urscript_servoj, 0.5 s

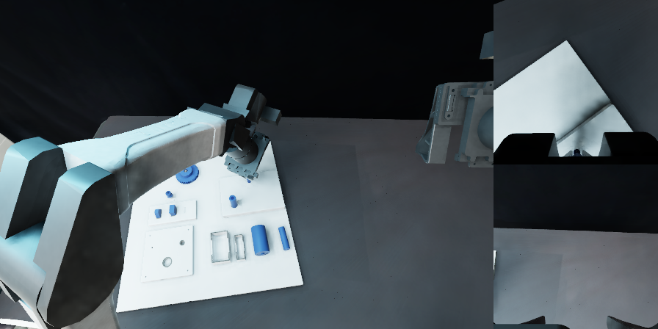R joints 0 73 72 -41 0 0, 342 -253 233, 74 -1 -67, -1 -100 0, 73. L joints -24 117 86 -35 0 1, 404 75 43, 38 -16 -91, -41 -91 -1, 10. Camera 90 9 561, 56 12 -82, 7 -99 -9
servoj([-0.0048, 1.2790, 1.2584, -0.7159, 0.0050, -0.0022]) # right
rq_move(3) # right
servoj([-0.4108, 2.0439, 1.5028, -0.6119, -0.0048, 0.0093]) # left
rq_move(221) # left

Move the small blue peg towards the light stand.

servoj([-0.3879, 1.8400, 1.5839, -0.8521, -0.0057, 0.0034]) # left
rq_move(255) # left
